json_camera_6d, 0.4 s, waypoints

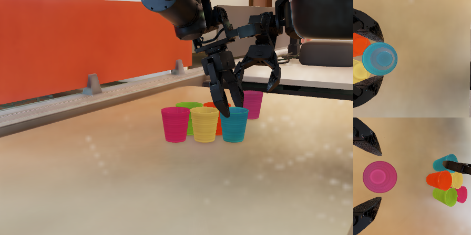R 239 -76 1355, -29 92 -28, -86 -12 50, 92. L 150 -9 1111, 30 95 4, -52 20 -83, 75. Camera 321, -1 -97 -23
{"right": {"position": [0.239, -0.076, 1.355], "rotation": [-0.424, -0.380, -0.822, -0.859, -0.120, 0.498], "gripper": 0.092}, "left": {"position": [0.150, -0.009, 1.111], "rotation": [0.804, -0.226, -0.550, -0.515, 0.199, -0.834], "gripper": 0.075}}

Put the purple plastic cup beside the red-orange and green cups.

{"right": {"position": [0.236, -0.069, 1.354], "rotation": [-0.429, -0.380, -0.819, -0.856, -0.118, 0.503], "gripper": 0.065}, "left": {"position": [0.150, -0.007, 1.112], "rotation": [0.801, -0.226, -0.554, -0.519, 0.201, -0.831], "gripper": 0.090}}
